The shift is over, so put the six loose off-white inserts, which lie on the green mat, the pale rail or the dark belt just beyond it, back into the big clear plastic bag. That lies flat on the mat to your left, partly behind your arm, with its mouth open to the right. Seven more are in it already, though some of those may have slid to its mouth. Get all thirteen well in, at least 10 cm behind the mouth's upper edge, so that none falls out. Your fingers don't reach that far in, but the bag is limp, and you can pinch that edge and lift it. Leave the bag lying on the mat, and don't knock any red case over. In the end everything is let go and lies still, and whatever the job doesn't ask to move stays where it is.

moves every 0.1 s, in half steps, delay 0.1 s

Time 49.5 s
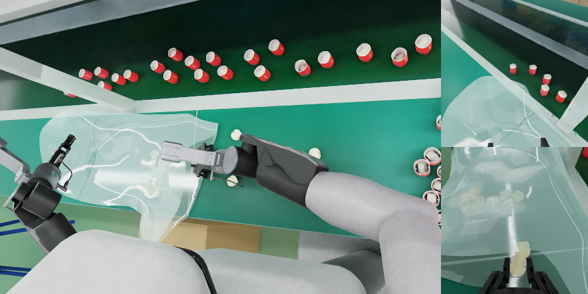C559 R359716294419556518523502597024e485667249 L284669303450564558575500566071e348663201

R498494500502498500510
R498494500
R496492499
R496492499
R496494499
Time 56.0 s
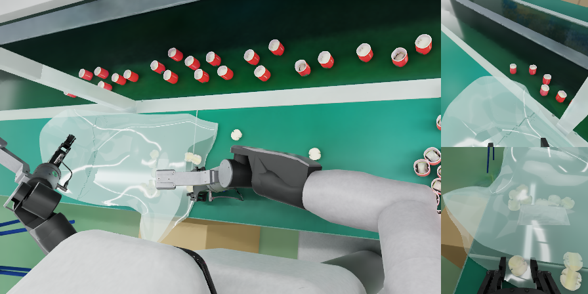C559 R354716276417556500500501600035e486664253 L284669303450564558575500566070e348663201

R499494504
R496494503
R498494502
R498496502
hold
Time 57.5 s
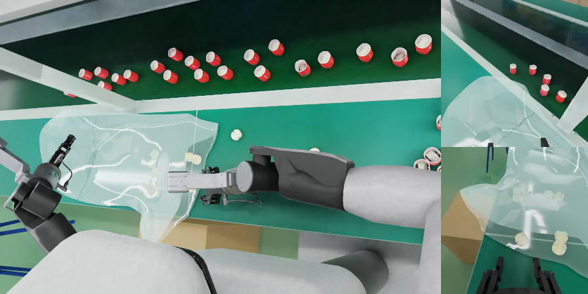C559 R373706274417556503503499600042e506664253 L284669303450564558575500566070e348663201

R628506502498514498500
R628506504499514496500e610492440
R628504502499514496500e605484435
R626506501498514498500
R622506501500512498500
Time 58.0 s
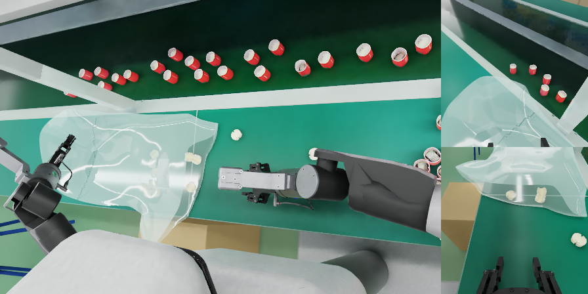C559 R407706275419558513515500599042e535660241 L284669303450564558575500566070e348663201

R599506501499510496500
R579504500499508496500
R540502500
R516502500
hold
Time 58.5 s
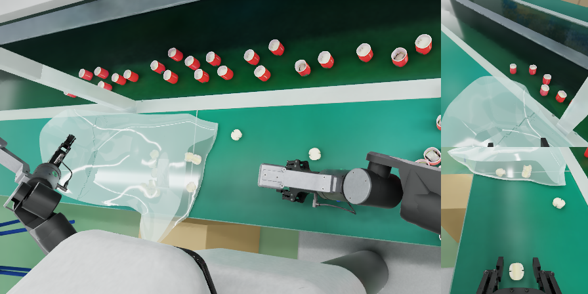C559 R423707275421559517521499598042e548654233 L284669303450564558575500566070e348663201

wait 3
R500516500
R500530500
R502536498
R499528496
R500524498
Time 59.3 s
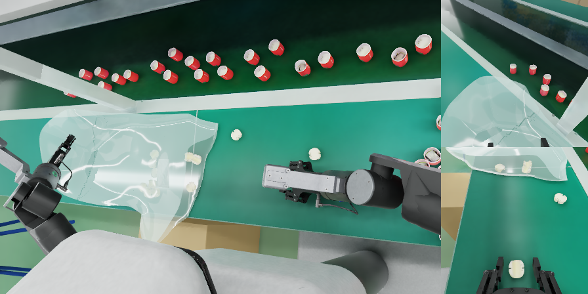C559 R423712275421559517521499598042e548654232 L284669303450564558575500566070e348663201

R500520498
R500518498
R500518498
R500518498
R500516498
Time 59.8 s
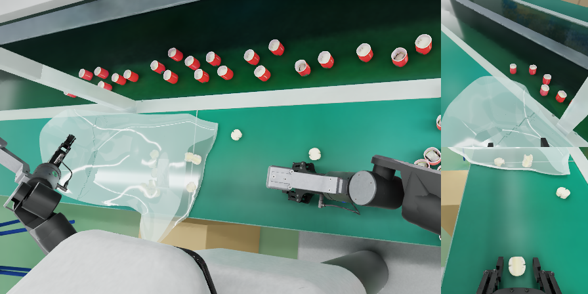C559 R423716275421559517521499598042e547655232 L284669303450564558575500566070e348663201

R498508498500500500473
R498504498500500500473
R498502498500500500483
R500502498500500500493
R500502500500498500493
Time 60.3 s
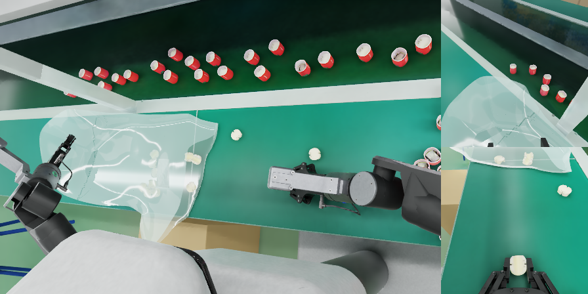C559 R423717275421559517521500598022e547656232 L284669303450564558575500566070e348663201

R500502500500498500493
hold
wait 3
R496476501
R494452499
R454452501500496502490
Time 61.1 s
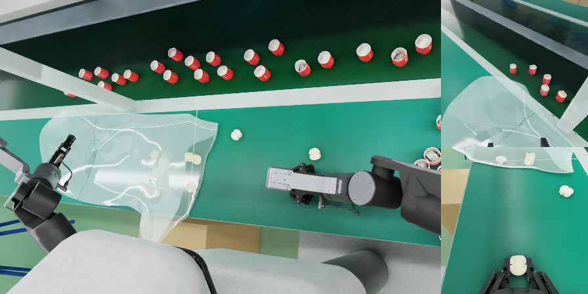C559 R423715274421559516520500598022e545656233 L284669303450564558575500566070e348663201

R417474503500490502490
R387482501501486506490
R381490500501486504490
R378494499501486504490e397538542
R378494497501484504490e392532537
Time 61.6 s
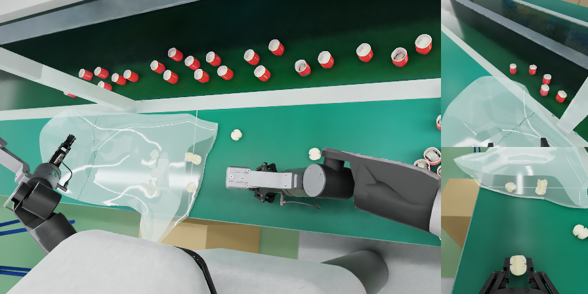C559 R400711275419558509511500599022e530662243 L284669303450564558575500566070e348663201

R382498498501488504490
R387500499501488504490
R404512493500490502490
R418522492
R434520494
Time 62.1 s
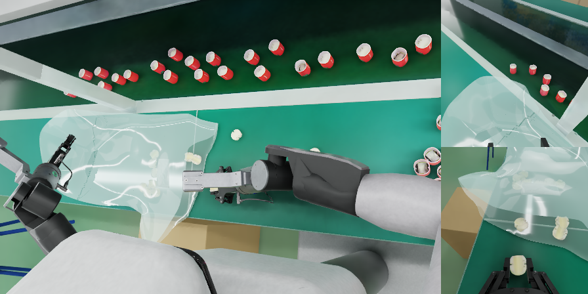C559 R373713274418557502501499600022e506667250 L284669303450564558575500566070e348663201

R447514498
R454506505
R455500509
R455496511
R455496513
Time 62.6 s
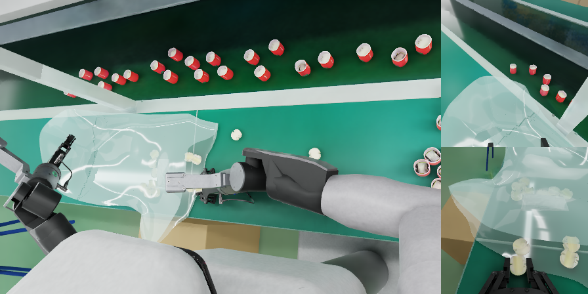C559 R361716275418557501501500600022e492667251 L284669303450564558575500566070e348663201

R465496509
R475496506
R488498504498498502514
R496498503500498500514
R500500502500500500511
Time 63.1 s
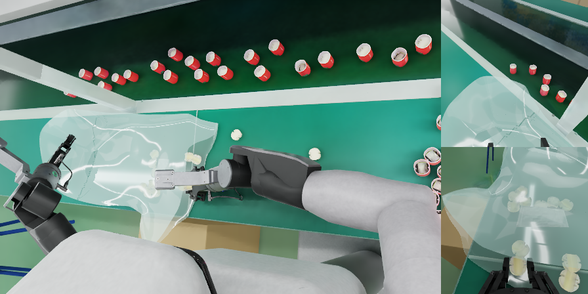C559 R354715277417556501501500600029e486664253 L284669303450564558575500566070e348663201

hold
hold
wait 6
R519484495
R539468490
R558460493500502500506
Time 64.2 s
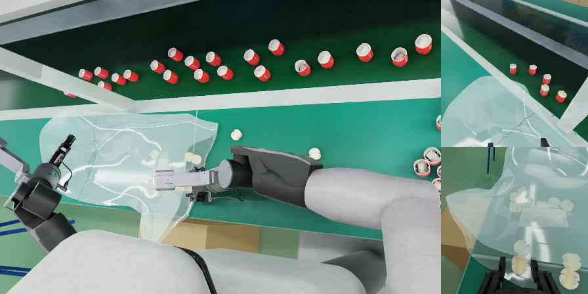C559 R356713275417556500500500600035e489664254 L284669303450564558575500566070e348663201

R566460492500502500506
R586474505502510500500
R604488516502518498500
R614502519498522498500
R615504521498524498500
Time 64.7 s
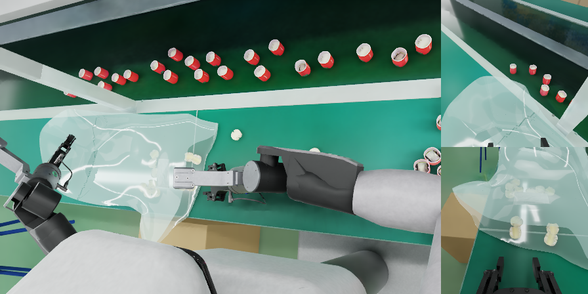C559 R379706277418556509511499599041e511665250 L284669303450564558575500566070e348663201

R617506522497524496500
R615504521498524498500
R615506523500524498500e585494434
R615508521500524498500e580488431
R615508521498524498500
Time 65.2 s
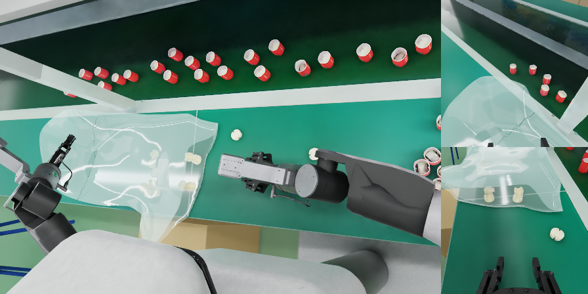C559 R405706283422557525530500595041e532664238 L284669303450564558575500566070e348663201

R615508521498524498500
R615506523499524496500
R612506519497522496500
R594504516500518498500
R577506512500516498500e534474456
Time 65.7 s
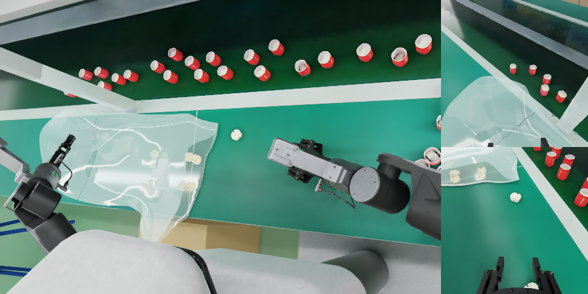C559 R434707290429558541550500587041e549656224 L284669303450564558575500566070e348663201

R539506504498508498500e516490471
R514504498
hold
hold
hold
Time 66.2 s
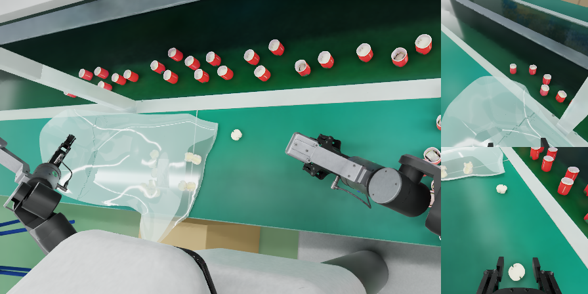C559 R439707290431559543553500585041e552654220 L284669303450564558575500566070e348663201

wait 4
R500518500
R500532500
R498538498
R498530498
R498522498
R498518498
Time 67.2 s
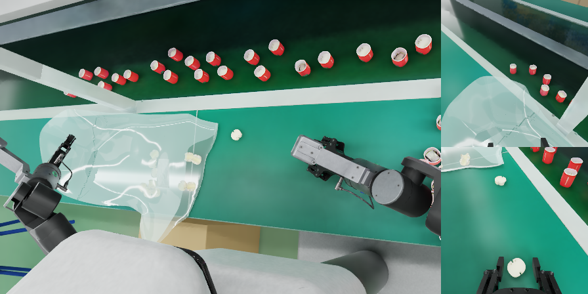C559 R440713290431559543553500585041e551655219 L284669303450564558575500566070e348663201

R496516499
R498518498
R498518498
R498516498
R498508498500500500474
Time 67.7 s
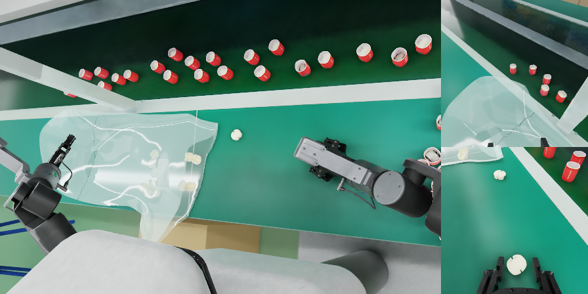C559 R440717290431559543553500585041e550656219 L284669303450564558575500566070e348663201

R497506496500500500474
R499506496500500500483
R500504498500500500491
R500504498500500498491
R500504498500500498491
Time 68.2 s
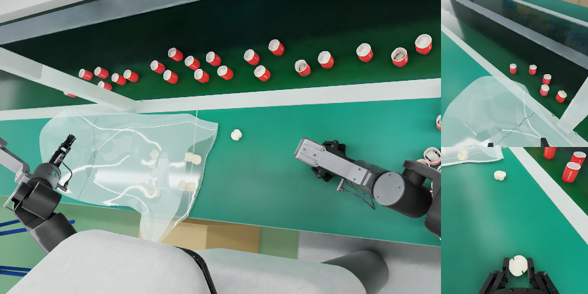C559 R440717290431558543553500585025e550656219 L284669303450564558575500566070e348663201

R500504498
R500504498
R500504498
R500504498
R500504498
R500504498
R500504498
R502504498
R502504498
R498478498
R496454499
R458450501503492504490
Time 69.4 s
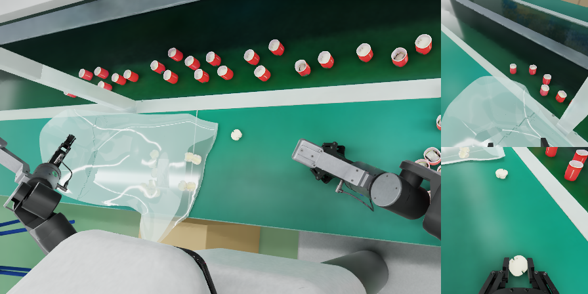C559 R439716289432560542553500585025e549657220 L284669303450564558575500566070e348663201

R423464502503484504490
R392478496503480504490
R382482498505480505490
R378486495503480506490
R380488494503480504490e413538550
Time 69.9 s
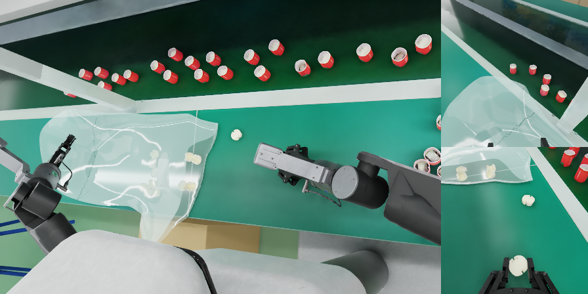C559 R418712287426559532540500592025e538663230 L284669303450564558575500566070e348663201

R378488495503478504490e408532549
R378488495501478506490
R380488496503480506490
R380488496503480504490
R388492495503482504490
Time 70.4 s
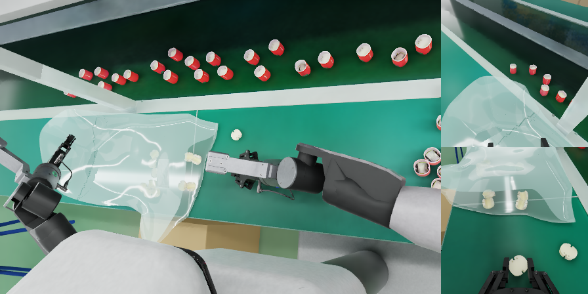C559 R386712284420558516520501598025e514669243 L284669303450564558575500566070e348663201

R396498498503484504490
R415512497503488504490
R427518499503494504490
R442514503
R449500508
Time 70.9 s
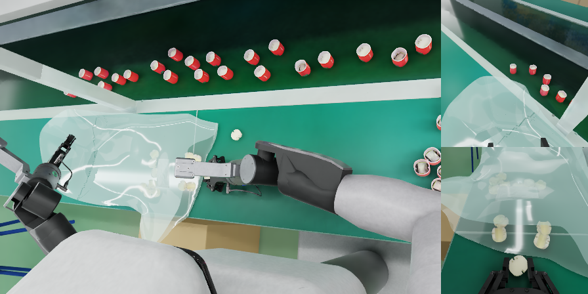C559 R367716283418557510512500599025e497668249 L284669303450564558575500566070e348663201

R453494511
R456492515
R463490512
R473490510
R485492506502498502514
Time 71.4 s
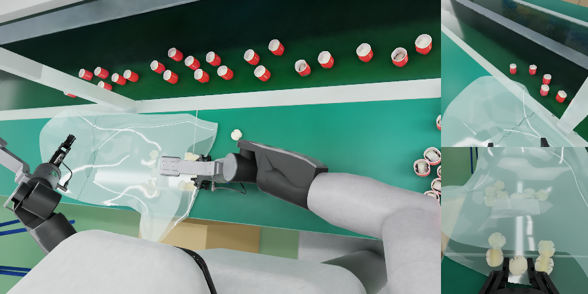C559 R357716285418557509512501599025e486666250 L284669303450564558575500566070e348663201

R495492505502498502508e498488514
R497492505
R496492503
R497492505
R497492505
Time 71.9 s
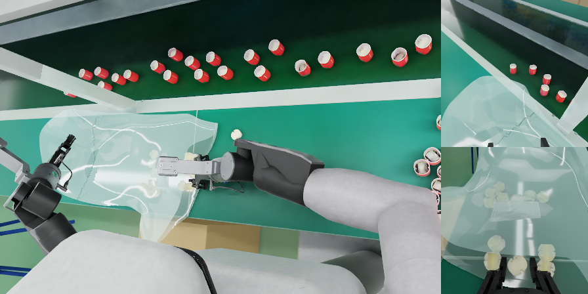C559 R356716285418556509511500599033e486665253 L284669303450564558575500566070e348663201

R498494502
R498496500
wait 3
R521480493
R545462487
R567460500500502498509
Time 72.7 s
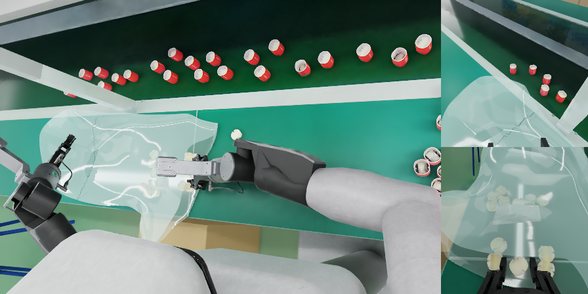C559 R358712284417556509510500599033e489665253 L284669303450564558575500566070e348663201

R577460512500504498509
R585478552502508498506
R588496586501510496500
R588506598499512496500
R584504596499510496500
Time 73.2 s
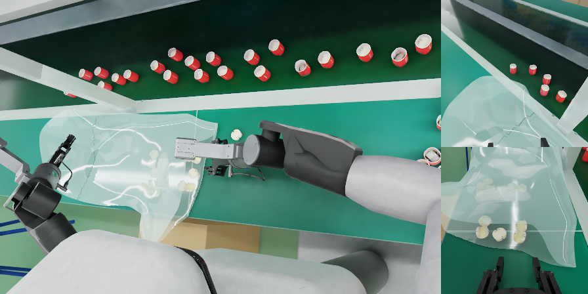C559 R377706294419557512515500599041e505664255 L284669303450564558575500566070e348663201

R568508574499508496500
R550504559501508496500
R527504528
R512504512
R505504503
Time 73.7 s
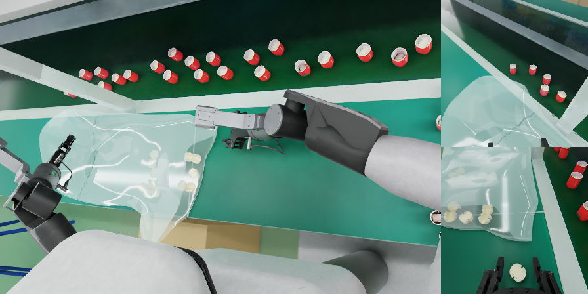C559 R389707308421559517520500598041e511660257 L284669303450564558575500566070e348663201

R504504501
R504504501
R504504501
R504504501
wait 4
R500516500
R500530500
R497536496
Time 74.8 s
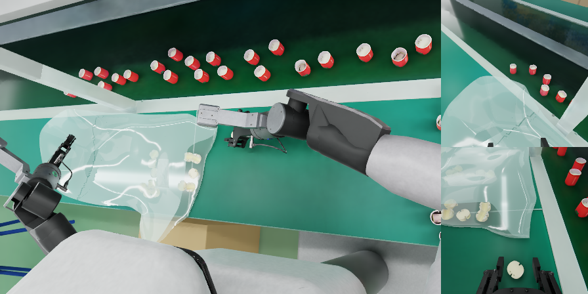C559 R390709309421559517521500598041e511660257 L284669303450564558575500566070e348663201

R495528495
R495522495
R495518495
R495516495
R495514495
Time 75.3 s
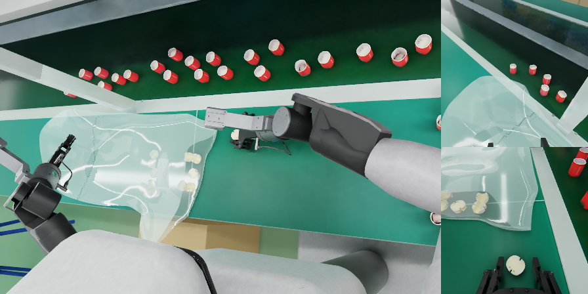C559 R390715309421559517521500598041e510662256 L284669303450564558575500566070e348663201

R495514497
R495512497
R495508495500498500474
R497506494500498500474
R499506494500500500483
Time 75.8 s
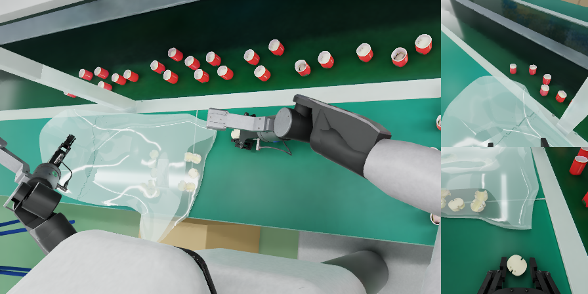C559 R389717309421559517521500598028e509662256 L284669303450564558575500566070e348663201

R499506494500500500491
R499504494500498500491
R499504494500498498491
R500504498
R500504498
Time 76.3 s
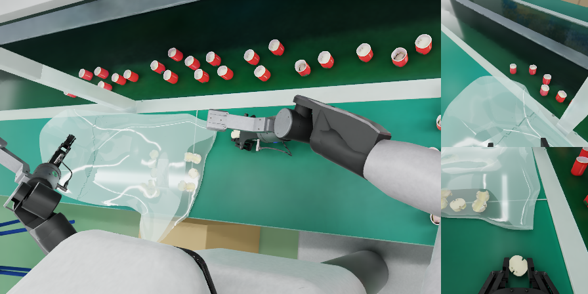C559 R389717308421558517520500598025e509662256 L284669303450564558575500566070e348663201

R502504498
R502504498
R500504498
R500504498
R502504498
R502504498
R499478494
R497452492
R478452461501496506490
R459464431503492508490
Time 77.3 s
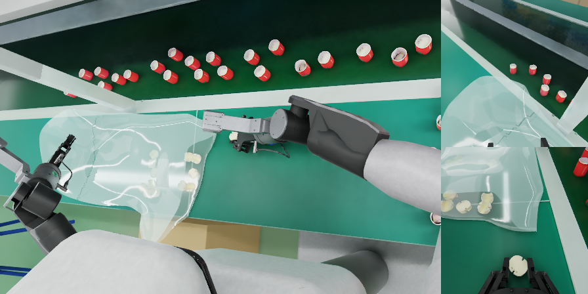C559 R388713306421560516520500598025e510662256 L284669303450564558575500566070e348663201

R447492407501488506490
R439498408501488506490
R433508423501492506490
R432516440501496504490
R438516463
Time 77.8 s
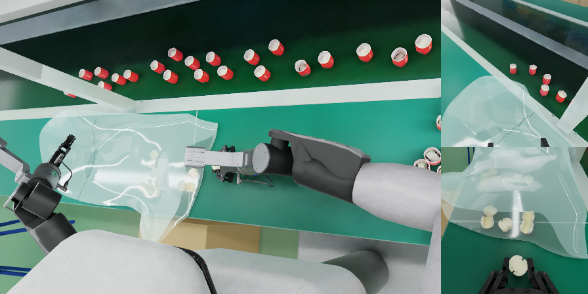C559 R375713287419557511513499599025e505666252 L284669303450564558575500566070e348663201

R442508481
R447498500
R451494508
R452492514
R452492516
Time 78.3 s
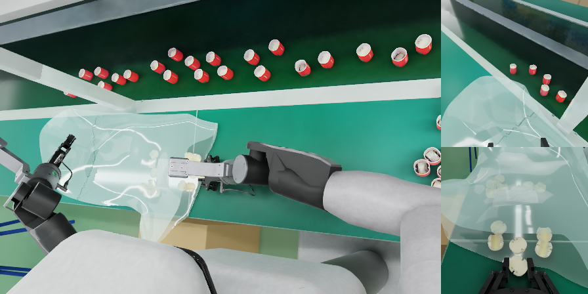C559 R363716285418557510513500599025e493666251 L284669303450564558575500566070e348663201

R461492512
R471490509
R485492506500498502514
R492492503500498502508
R497492505
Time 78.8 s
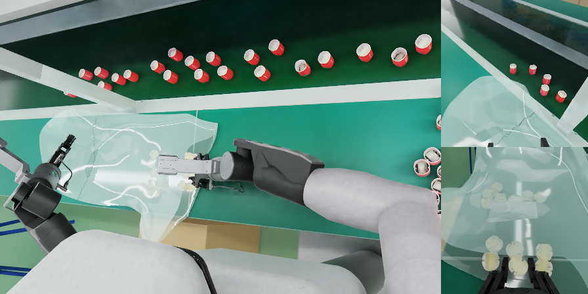C559 R356716286418557510512500599030e486665253 L284669303450564558575500566070e348663201

R496492503
R496492503
R496492501
R496494501
R496496501
hold
Re499504494
